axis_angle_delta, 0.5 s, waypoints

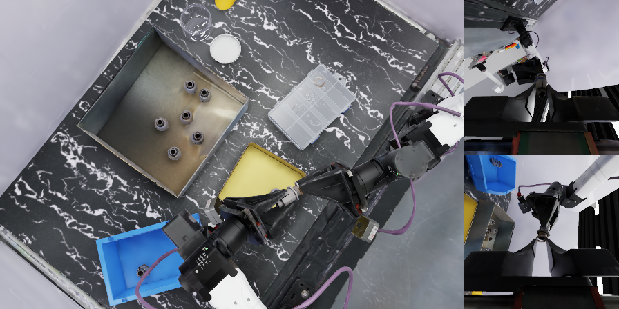R 183 52 284, 47 88 -1, -26 15 95, 26. L 207 98 290, -16 -92 -37, 81 -33 47, 28. Camera 274 166 1027, 8 -11 -99, -80 -59 0

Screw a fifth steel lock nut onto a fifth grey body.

right position: -0.1 0.7 0.1; rotation: 0.57 -0.73 0.38 14.8; gripper: 0.0
left position: -0.3 -0.2 0.1; rotation: -0.14 0.88 -0.45 1.2; gripper: 0.0
